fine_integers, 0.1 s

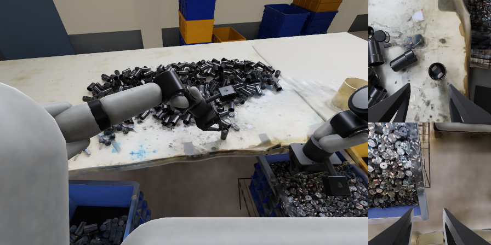R 336 -271 502, 0 0 -100, -2 100 0, 33. L 494 -51 539, 12 -62 -78, -99 -15 -3, 44. Base. Camera 65 58 972, 71 0 -71, 0 -100 0
33642,-27128,50157,287,-31409,24,3348,49420,-5111,53901,19826,-17202,7311,4426,0,0,0

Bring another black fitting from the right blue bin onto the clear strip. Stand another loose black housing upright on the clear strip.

30824,-30776,47535,-1847,-31430,-55,3339,50586,-5597,54063,19411,-19682,5550,4562,-17,-2,-6
